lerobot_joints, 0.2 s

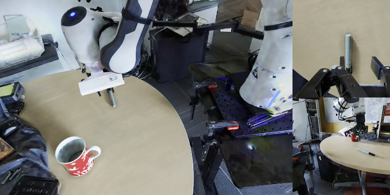R joints 10 30 -17 -121 -14 152 85, 580 -104 87, 3 -25 -97, 98 19 -2, 50. Camera 420 452 576, 1 -71 -71, -99 9 -10
{"j1.pos": 10.0, "j2.pos": 30.0, "j3.pos": -17.0, "j4.pos": -121.4, "j5.pos": -13.8, "j6.pos": 151.7, "j7.pos": 84.9, "grip.pos": 57}

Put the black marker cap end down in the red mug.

{"j1.pos": 10.2, "j2.pos": 28.0, "j3.pos": -17.7, "j4.pos": -125.6, "j5.pos": -16.2, "j6.pos": 156.0, "j7.pos": 83.4, "grip.pos": 57}
